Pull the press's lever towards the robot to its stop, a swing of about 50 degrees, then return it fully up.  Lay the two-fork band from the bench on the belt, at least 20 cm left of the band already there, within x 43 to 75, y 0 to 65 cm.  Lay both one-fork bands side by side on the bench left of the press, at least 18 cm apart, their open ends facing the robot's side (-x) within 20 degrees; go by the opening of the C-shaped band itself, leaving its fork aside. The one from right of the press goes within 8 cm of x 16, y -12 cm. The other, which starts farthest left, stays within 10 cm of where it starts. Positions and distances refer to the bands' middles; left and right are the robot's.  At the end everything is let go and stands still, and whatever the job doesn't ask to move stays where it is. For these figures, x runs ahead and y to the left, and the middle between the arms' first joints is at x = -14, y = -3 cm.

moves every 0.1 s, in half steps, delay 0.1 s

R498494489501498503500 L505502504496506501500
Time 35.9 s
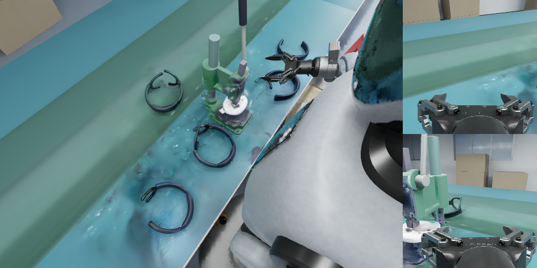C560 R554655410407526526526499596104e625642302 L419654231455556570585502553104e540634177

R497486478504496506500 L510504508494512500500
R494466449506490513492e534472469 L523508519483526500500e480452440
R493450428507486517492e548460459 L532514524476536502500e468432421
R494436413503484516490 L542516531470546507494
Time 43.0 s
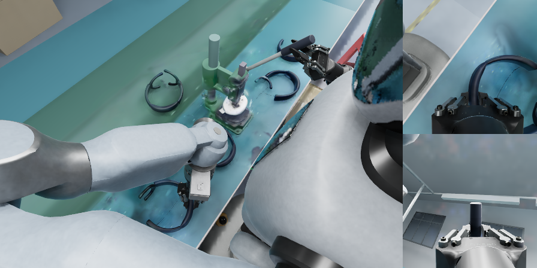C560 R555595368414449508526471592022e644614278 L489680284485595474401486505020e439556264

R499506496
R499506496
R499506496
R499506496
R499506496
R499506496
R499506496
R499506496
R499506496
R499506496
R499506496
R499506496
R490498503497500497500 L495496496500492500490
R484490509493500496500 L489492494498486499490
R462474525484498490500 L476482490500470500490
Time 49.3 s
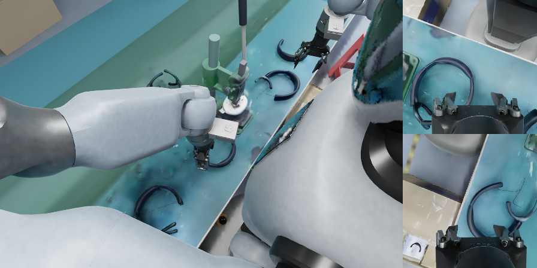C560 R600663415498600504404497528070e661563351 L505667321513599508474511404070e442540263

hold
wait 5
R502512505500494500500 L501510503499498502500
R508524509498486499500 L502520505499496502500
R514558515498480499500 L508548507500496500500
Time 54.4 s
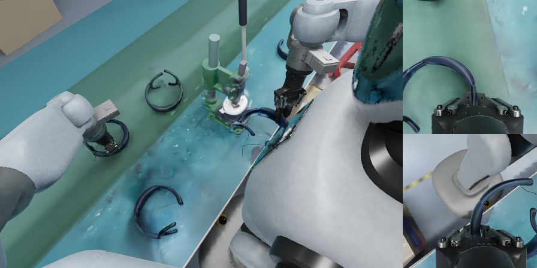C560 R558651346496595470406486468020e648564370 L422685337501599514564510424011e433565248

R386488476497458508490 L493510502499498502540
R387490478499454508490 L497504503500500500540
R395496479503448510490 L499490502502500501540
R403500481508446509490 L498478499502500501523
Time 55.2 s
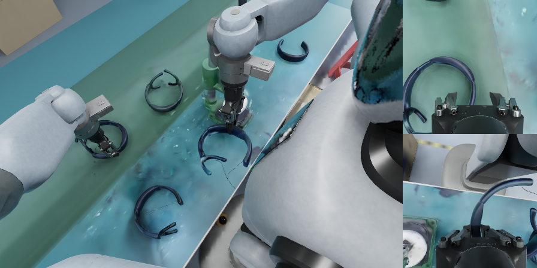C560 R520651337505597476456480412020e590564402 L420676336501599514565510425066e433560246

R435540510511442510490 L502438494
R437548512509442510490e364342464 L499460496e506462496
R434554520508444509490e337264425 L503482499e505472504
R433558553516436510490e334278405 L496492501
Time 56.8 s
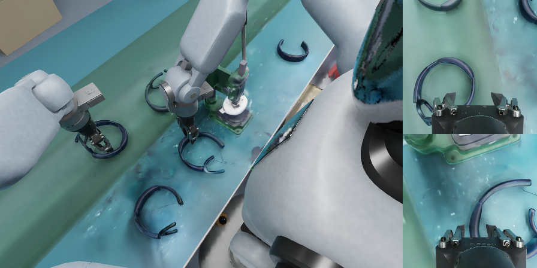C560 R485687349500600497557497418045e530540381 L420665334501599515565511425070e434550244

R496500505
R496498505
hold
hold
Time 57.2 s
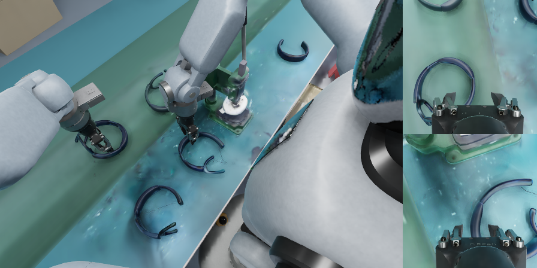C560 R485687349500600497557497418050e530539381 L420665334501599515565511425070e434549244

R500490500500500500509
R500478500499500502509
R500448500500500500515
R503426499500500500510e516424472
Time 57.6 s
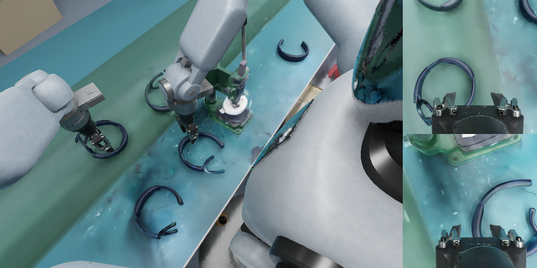C560 R485684350500600497557497418059e531536380 L420665334501599515565511425070e434549244

R496412499499500502510e519410462 Le504490508
R503414503502500501505 Le505488510
R503438503
R503462499
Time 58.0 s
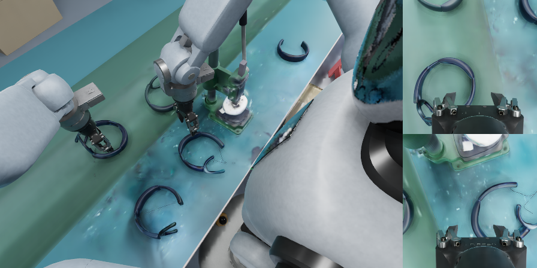C560 R484668350500600497557498418070e535522375 L420665335501599515565511425070e435548245

R503484497e499476478
R503494499e494482481
R504500501
hold
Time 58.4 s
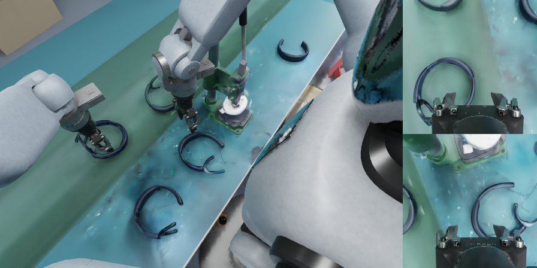C560 R484665350499600497557498418070e536518372 L420665334501599515565511425070e435548245

hold
hold
hold
hold
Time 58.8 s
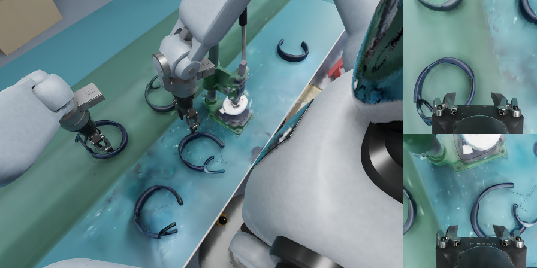C560 R485665350500600497557498418070e536518372 L420665334501599515565511425070e435548245

hold
hold
hold
hold
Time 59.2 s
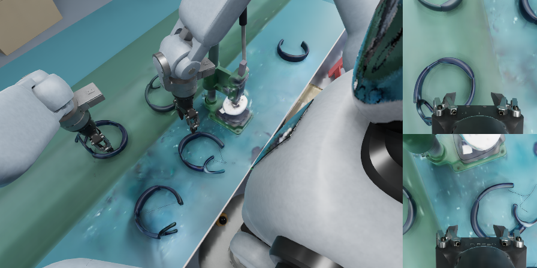C560 R485665350500600497557498418070e536518372 L420665334501599515565511425070e435548245

hold
hold
hold
hold
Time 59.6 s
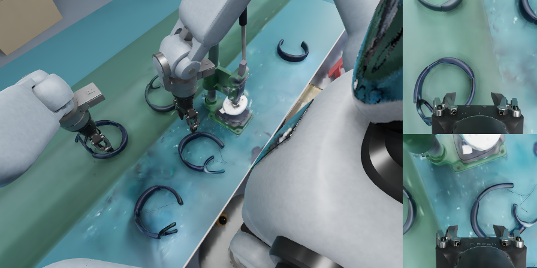C560 R485665350500600497557498418070e536518372 L420665334501599515565511425070e435548245

done
